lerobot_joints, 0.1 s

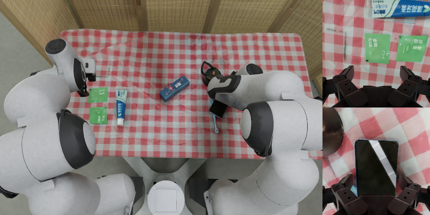R joints 3 20 -5 -143 23 160 -39, 456 -266 15, -2 11 -99, -49 -87 -8, 85. L joints 19 6 -1 -138 0 144 56, 473 400 133, 0 0 -100, -99 -12 0, 85. Camera 69 42 1092, 30 1 -95, 3 -100 0
{"right_j1.pos": 3.4, "right_j2.pos": 20.1, "right_j3.pos": -5.0, "right_j4.pos": -142.5, "right_j5.pos": 23.0, "right_j6.pos": 160.0, "right_j7.pos": -38.9, "right_grip.pos": 100, "left_j1.pos": 19.0, "left_j2.pos": 6.1, "left_j3.pos": -1.2, "left_j4.pos": -138.1, "left_j5.pos": 0.3, "left_j6.pos": 144.4, "left_j7.pos": 55.7, "left_grip.pos": 100}

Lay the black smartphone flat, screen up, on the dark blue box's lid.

{"right_j1.pos": 3.4, "right_j2.pos": 19.9, "right_j3.pos": -5.0, "right_j4.pos": -142.6, "right_j5.pos": 22.9, "right_j6.pos": 159.8, "right_j7.pos": -38.9, "right_grip.pos": 95, "left_j1.pos": 19.0, "left_j2.pos": 6.1, "left_j3.pos": -1.2, "left_j4.pos": -138.1, "left_j5.pos": 0.3, "left_j6.pos": 144.4, "left_j7.pos": 55.7, "left_grip.pos": 100}
